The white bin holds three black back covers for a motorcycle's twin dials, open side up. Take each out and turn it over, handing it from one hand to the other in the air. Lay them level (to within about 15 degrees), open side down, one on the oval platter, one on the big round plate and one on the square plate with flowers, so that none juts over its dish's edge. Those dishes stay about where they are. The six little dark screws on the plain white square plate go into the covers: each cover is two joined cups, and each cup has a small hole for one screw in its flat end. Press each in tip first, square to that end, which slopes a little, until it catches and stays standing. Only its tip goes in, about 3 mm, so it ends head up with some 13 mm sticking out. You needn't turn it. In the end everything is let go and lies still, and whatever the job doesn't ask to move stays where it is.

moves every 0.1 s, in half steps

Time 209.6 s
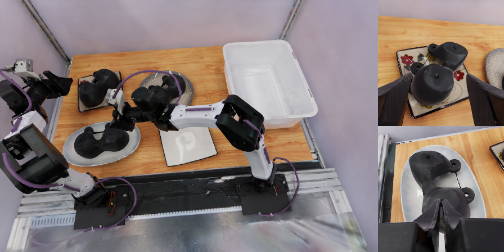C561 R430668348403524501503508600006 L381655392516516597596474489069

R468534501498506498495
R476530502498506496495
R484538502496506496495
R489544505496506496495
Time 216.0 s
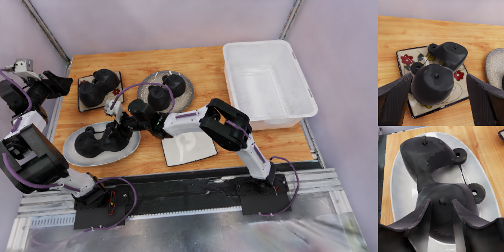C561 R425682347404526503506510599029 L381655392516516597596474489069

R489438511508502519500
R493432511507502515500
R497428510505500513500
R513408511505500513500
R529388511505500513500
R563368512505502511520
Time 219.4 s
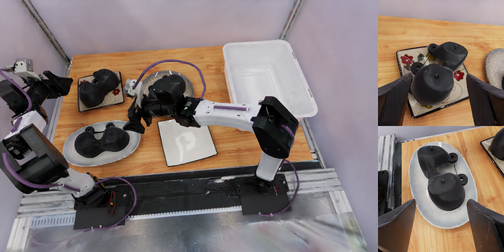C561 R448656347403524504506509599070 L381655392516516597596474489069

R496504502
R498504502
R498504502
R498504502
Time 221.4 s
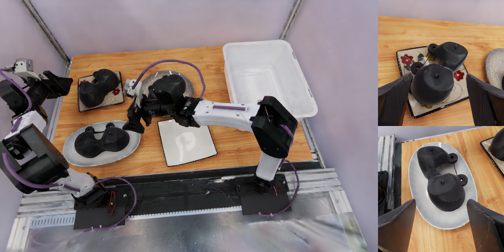C561 R448656347403524504506509599070 L381655392516516597596474489069

done
